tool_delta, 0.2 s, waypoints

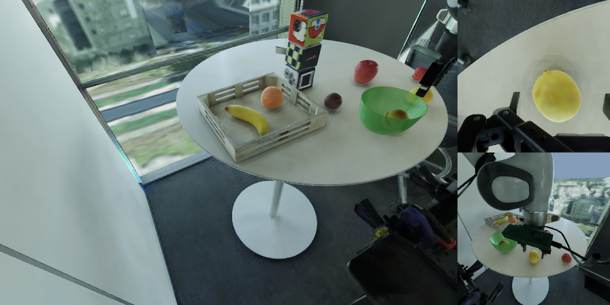R 569 399 589, 0 100 -1, -78 -1 -62, 87. Camera 449, -5 73 68, 100 7 0

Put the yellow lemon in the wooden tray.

R493496518500500499499
